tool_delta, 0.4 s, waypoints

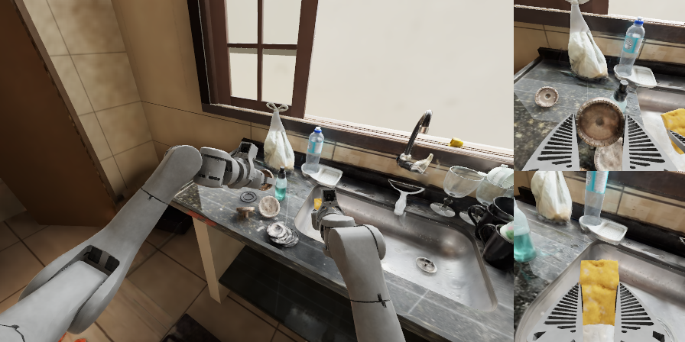R 256 552 568, 23 57 79, 97 -17 -16, 61. L 24 452 634, 37 61 70, 90 -7 -42, 82. Base. Camera 583, 0 55 84, 100 0 0

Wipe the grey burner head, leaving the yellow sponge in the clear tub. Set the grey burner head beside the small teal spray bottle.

R494499512499491507491 L506487515499495509490 B500500500
